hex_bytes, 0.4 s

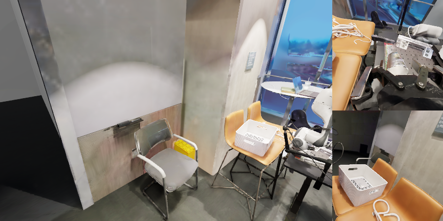R 1238 926 1197, 71 50 49, 65 -19 -74, 84. Camera 990, 0 42 91, 100 0 0

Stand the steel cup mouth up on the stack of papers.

7BE80386F800800800000
